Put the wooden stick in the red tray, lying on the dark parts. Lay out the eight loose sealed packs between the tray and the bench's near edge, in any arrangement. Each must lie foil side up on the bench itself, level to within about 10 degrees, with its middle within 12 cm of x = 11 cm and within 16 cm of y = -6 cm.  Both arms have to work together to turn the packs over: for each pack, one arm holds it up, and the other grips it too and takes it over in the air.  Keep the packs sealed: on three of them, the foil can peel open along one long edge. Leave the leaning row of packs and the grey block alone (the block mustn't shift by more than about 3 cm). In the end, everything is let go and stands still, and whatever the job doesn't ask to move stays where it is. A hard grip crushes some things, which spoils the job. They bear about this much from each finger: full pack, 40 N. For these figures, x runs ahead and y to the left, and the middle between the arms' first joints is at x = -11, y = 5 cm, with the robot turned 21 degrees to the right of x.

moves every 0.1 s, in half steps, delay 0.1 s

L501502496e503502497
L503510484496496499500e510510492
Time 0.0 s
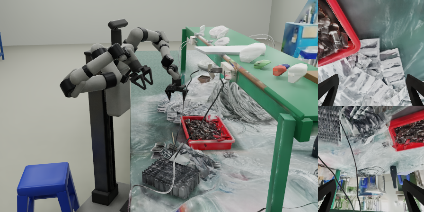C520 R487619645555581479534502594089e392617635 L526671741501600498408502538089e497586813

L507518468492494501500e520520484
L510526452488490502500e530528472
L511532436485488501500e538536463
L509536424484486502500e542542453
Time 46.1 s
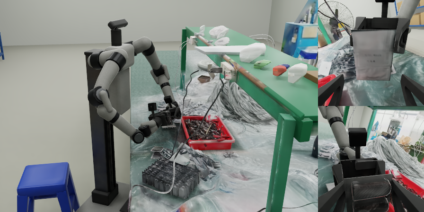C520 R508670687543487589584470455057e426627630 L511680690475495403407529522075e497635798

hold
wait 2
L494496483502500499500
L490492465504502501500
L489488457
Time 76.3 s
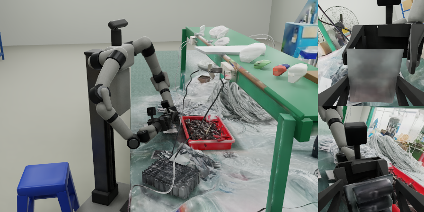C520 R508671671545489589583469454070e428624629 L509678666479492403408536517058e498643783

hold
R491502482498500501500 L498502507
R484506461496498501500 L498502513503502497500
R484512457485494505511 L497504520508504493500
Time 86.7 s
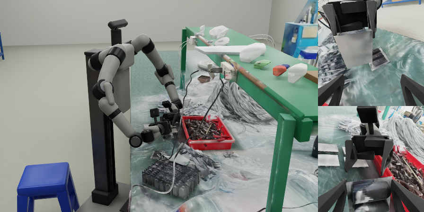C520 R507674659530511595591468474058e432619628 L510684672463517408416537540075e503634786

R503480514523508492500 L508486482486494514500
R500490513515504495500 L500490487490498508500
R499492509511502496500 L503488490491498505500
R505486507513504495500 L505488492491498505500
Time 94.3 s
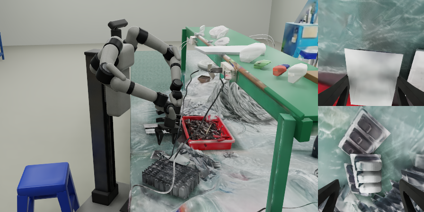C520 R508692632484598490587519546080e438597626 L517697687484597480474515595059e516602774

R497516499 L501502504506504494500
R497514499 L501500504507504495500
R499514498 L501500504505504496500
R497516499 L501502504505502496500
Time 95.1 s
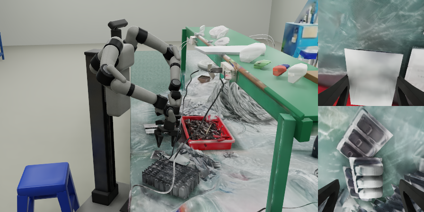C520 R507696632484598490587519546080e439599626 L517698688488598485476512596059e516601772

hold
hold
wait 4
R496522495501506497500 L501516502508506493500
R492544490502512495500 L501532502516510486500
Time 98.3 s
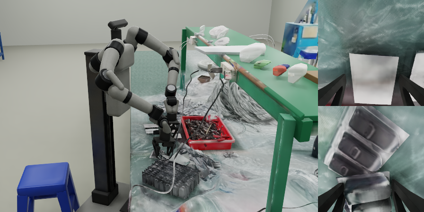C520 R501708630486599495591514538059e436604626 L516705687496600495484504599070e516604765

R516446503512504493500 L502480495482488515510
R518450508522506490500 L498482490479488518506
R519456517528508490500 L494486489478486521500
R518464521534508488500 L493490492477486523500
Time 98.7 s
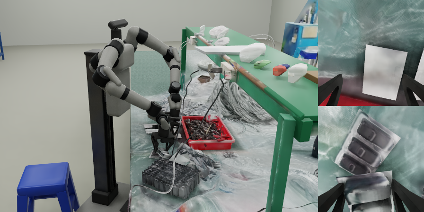C520 R502701634489599510594507535059e434600625 L517700684486597480474516595079e516605771

R516468520536510487500 L494488489476486521500
R509470520536510489500 L496488489476484521500
R510470522536510489500 L496486489474484522500
R514468522538510488500 L493486488475486524500
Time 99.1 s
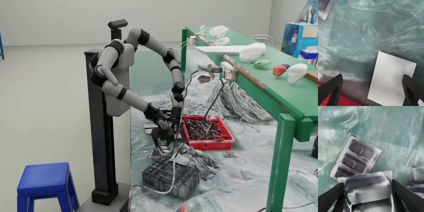C520 R503696639497593536596493528059e432600624 L516697681475588461462528588079e515608777

R513468523538510488500 L494488489477486523500
R513470523538512486500 L495488487476486521500
R513468525538512486500 L498490490476484521500
R512468521536510489500 L499490492477484523500
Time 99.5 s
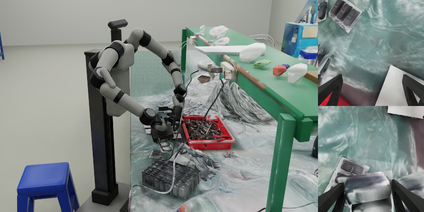C520 R504692644506580560597480516059e431603624 L514694677466575443450537578079e513614781

R512468521536510489500 L498488490475484524500
R515468524538510486500 L498488490474484522500
R513468529538508488500 L496490489476486521500e490526508
R513468529538508488500 L496490489477486523500e489526504
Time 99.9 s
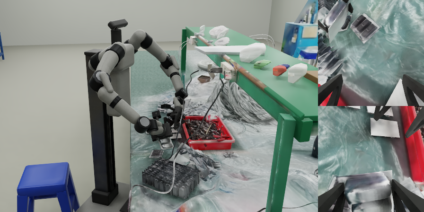C520 R504687649517561578596472501059e430608625 L513691675462557427436541565079e511620784

R514466527538510486500 L499486485476486521500
R513468525538510486500 L496482482474486522500
R510468526538508488500 L494486483474486522500
R511468526538508488500 L494486483474486522500
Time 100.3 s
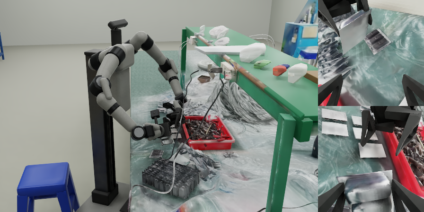C520 R505682654526537589594468485059e430614626 L513688672463537415424541551079e508626784

R513466525538510486500 L494486483475486524500
R512476515522506490500 L496490489484490514500
R509480514518504491500 L498492490488492513500
R511474513521506488500 L500488489486492514500
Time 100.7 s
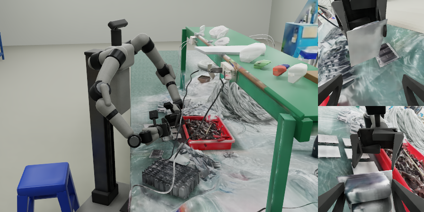C520 R506679657532518593591469474059e429620627 L512686670466521408416538540079e505633784

R511474513524506489500 L500488487484492514500
R506484511512502493500 L495496493490496508500
R509480507510502492500 L498496494492496507500
R510476505511504490500 L502492493492494507500
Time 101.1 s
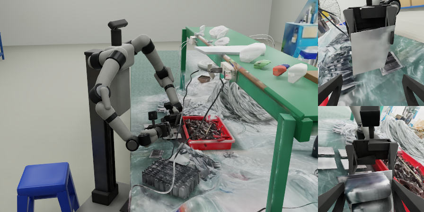C520 R506677659536506593590470467059e428624629 L512685668468511406413535534079e503636783

R512476509514504491500 L502492493490494508500
R509480512512502491500 L500492494490494508500
R510478509512502491500 L502494493492494507500
R509478507512502491500 L500494494492496507500
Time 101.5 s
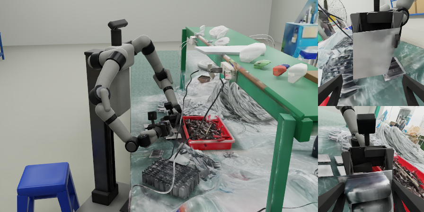C520 R506676661539497592588471462059e428625629 L512683667472504404410532528079e501639782

R510480505508502493500 L501494496495498504500
R509484501502500493500 L501496497
R510484498500500494500
R509484497500500494500
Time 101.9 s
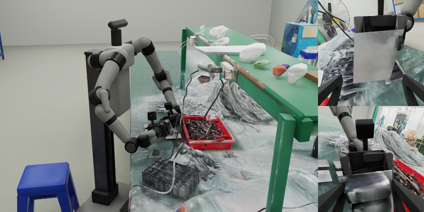C520 R506675662539494592588472461059e427627630 L512683667472502404409531527079e501640782

R509484497500500494500
R508488499
R504494501
R503494501
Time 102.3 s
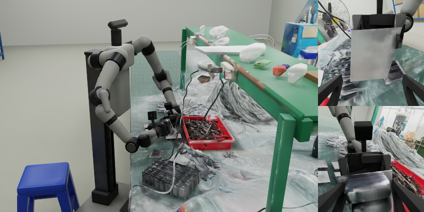C520 R507674662539493592587471461059e428627630 L512683667473502404409531527079e501640782

R502496499
hold
hold
hold
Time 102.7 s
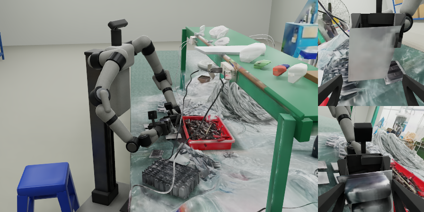C520 R507673662539492592587470461059e428627630 L512683667473502404409531527079e500641781

L494496483495494504500
L487494469491490505500
L482494462491488505500
L480498467492488507500
L487500475495494504500
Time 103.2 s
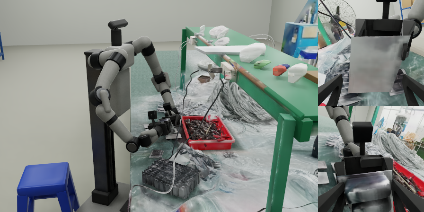C520 R507673662539492592587470461059e428627630 L511681661481495402406529517079e499643778

L486500479
L496500489500500500495
L499506498502500499495
L501508502502500499492
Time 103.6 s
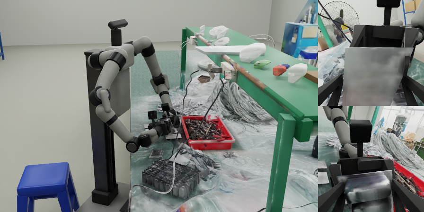C520 R507673662539492592587470461059e428627630 L509680658481492402405528516074e497645777

L500506500502500499492
L500504500502500499492
L498504501502500499492
L498504501502500499492
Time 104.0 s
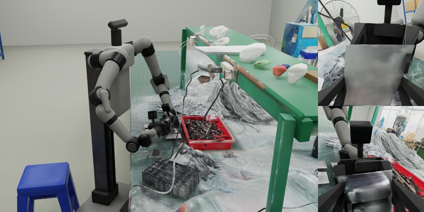C520 R507673662539492592587470461059e428627630 L509681658481493402405528516062e497645777

L498504501502500499492
L500502500502500499492
L500502500500500500495
L500502500500500500495
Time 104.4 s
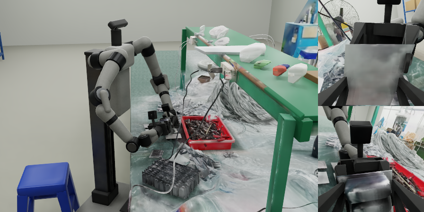C520 R507673662539492592587470461059e428627630 L509681658481493402405528516060e497645777

R500500500500500500514 L498500501499500498506
R500500500500500500512
R500500500500500500508
hold
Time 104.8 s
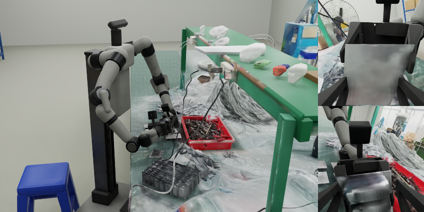C520 R507673662539492592587470461070e428627630 L509681658481494402406529516060e497645777

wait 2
R493502481498500501500 L501500508502500499500
R485504463496500501500 L501502515
R484510461488502507510 L499508520510504492500
R483518470479504512510 L491512522517510488500
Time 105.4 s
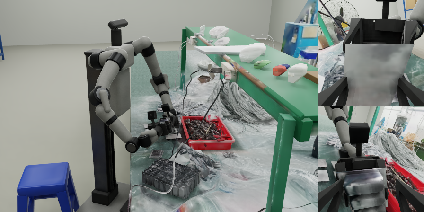C520 R506673657539496592587469462074e427624629 L508682660481496402406529517060e498643779

R488518479471502515506 L493508522520512484500
R493514479469502515500 L495508521521512482500
R495514485468502518500 L487512522524514479500
R493516488466502519500 L485514524526516478500
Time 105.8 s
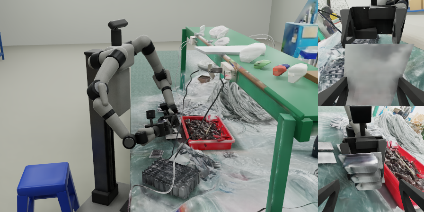C520 R504677654539518590590470467080e426615626 L506684663474513404411536529060e502637783

R494516489466502519500 L488512526528516477500
R495514487464502519500 L490512525528516477500
R495516487464502517500 L487512524528518477500
R495516485464504517500 L487514524528516477500
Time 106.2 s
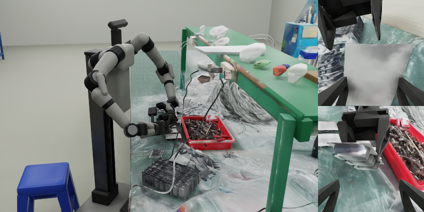C520 R503680653536541584593474473080e425605624 L503687667468532411420541543060e506629785

R495516485464504517500 L487512524528516477500
R493514488464502517500 L487512524528516477500
R495514487464502517500 L492510524528516477500
R493514488464504517500 L489510523526516478500
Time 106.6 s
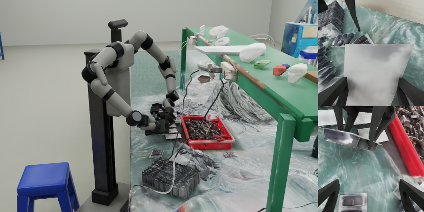C520 R502684651530567568595480478080e422594624 L500690672466555424433542561060e510620786

R493516488466504517500 L489510523526516478500
R493514486466504517500 L487512524529516479500
R495514485464502517500 L487510522528516477500
R493514488464502517500 L485506518526518478500
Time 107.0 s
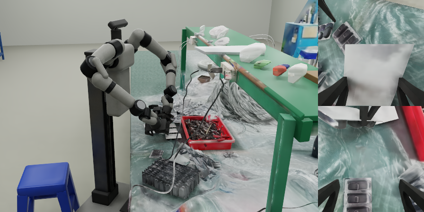C520 R501687649522585549597486480080e422589625 L498693678469574440445537575060e512613784

R494514489464502517500 L483506519526518478500
R492516495466502519500 L488508519526516478500
R495514498468500518500 L486508520526516478500
R494514496466500517500 L485508518527516480500
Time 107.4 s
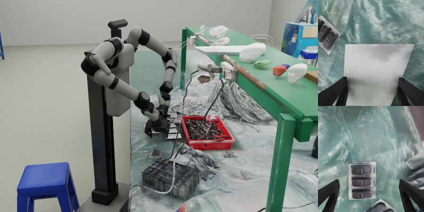C520 R499690646511596525598493481080e424587625 L495695682475587458458529586060e514607779

R494514496466502517500 L485508518527518480500
R496514499467502516500 L486506516524518479500
R501508502481500511500 L491502510516510486500
R503508508495498504500 L493500505510506492500
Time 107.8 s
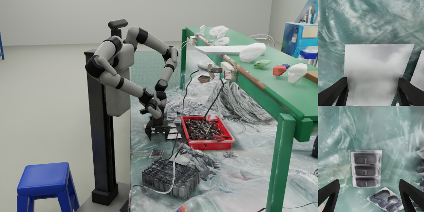C520 R498693645502600505598499481080e428589625 L492697685483595475470519593060e515603772

R500514500 L496502508510506492500
R497518497 L495502510510506492500
R496518499 L496500506508506493500
R497516499 L498500505507506495500
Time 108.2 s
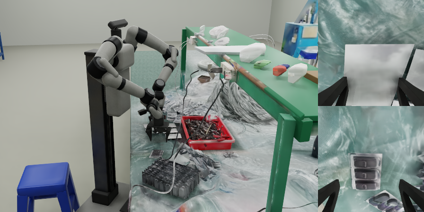C520 R498695645501600505598500482080e429591625 L492698687486597480473515595060e516602769

R498516501 L496502506507504495500
R497516499 L498502505506504494500
R497514499 L498502507506504494500e500488481
R497510499 L499500503505504496500
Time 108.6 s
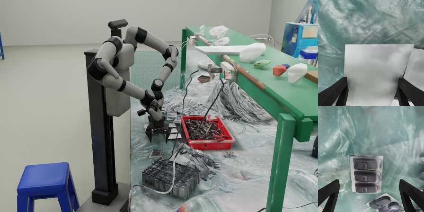C520 R498697645501600505598500482080e430592625 L491698688489598484476513596060e516601767

R497508499
R497506499
R497504499
R497504499
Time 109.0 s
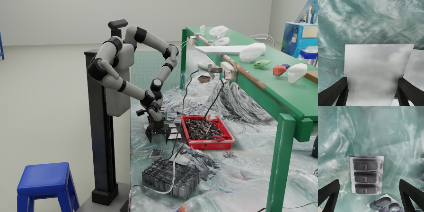C520 R498697645501600505598500482080e430592625 L490698687489598485477513597060e516600766

R497504499
hold
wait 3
R495522498502502499500 L499516503509504495500
R490542495504502501500 L499530503517508488500
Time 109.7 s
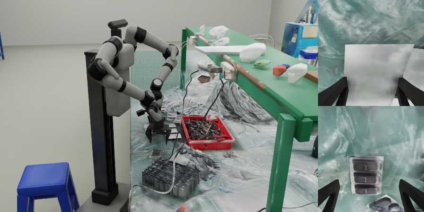C520 R498699645502600505598499481080e430594625 L491699688490599488478510597060e516600764

R486550497507502502500 L496534499518512485500
R491544503508502499500 L495528493518514485500
R502530506505502496500 L496522495511508490500
R502522506 L495516493
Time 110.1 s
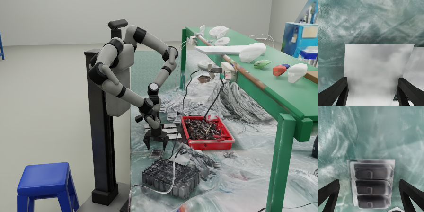C520 R495708643501600507598501479080e431598625 L491705688500600501485499599060e515602756

R503514508 L497514497
R504508505 L498514501
R506504504 L495510498
R508506504 L496508495
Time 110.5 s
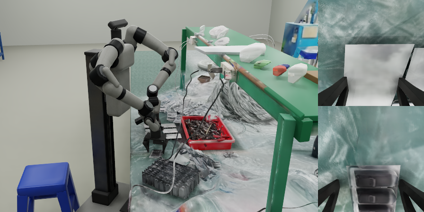C520 R495710644501600508598501478080e431599625 L491707689500600502484498599060e514603754

R506506504502498499495 L496506495496502501514
R506504504502498499495 L496504495496502501512
R504504505502498499492 L495502498498502501508
R500504506502498499492 L495502498
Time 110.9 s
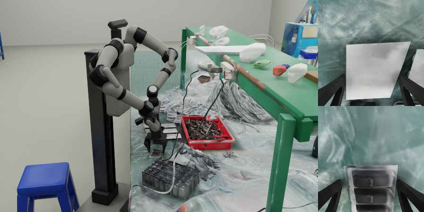C520 R496710644501600508598500479072e431600625 L492707688501600501484499599071e514603754

R500504506503498501492 L497502497
R501502504502500499492 L497502497
R501502504502500499492 L495500498
R499502504502500499492 L497500497
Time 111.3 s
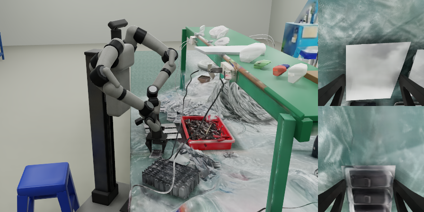C520 R496710644501600508598500479060e432600625 L492708688501600501485499599071e514603754

R499502504502500499492
R499502504500498500492
R499502504500498500495
R499502504500498500495
